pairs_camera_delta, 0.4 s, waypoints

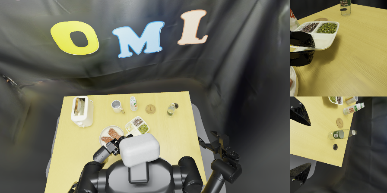R 408 260 1152, -35 -39 85, 91 -37 20, 92. L -106 323 1326, 46 -9 88, -53 77 36, 6. Camera 1389, -1 -47 -88

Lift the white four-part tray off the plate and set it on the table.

L: position x=+28 y=-6 z=+3 rotation rx=+0.0 ry=-0.7 rz=-1.9 grip=-6
